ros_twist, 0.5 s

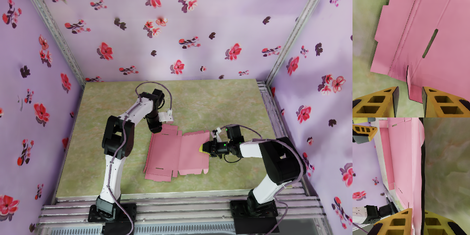R 266 -99 56, 13 88 -46, -7 -46 -89, 2. L 402 125 47, 0 -8 -100, -97 -24 2, 25. Camera -150 43 986, 55 -2 -84, -3 -100 1

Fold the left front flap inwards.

right_twist: {linear: {x: 0.000, y: 0.000, z: 0.000}, angular: {x: 0.00, y: 0.00, z: 0.00}}
right_gripper: {position: 0.000}
left_twist: {linear: {x: 0.000, y: 0.000, z: -0.030}, angular: {x: 0.00, y: 0.00, z: 0.00}}
left_gripper: {position: 0.026}
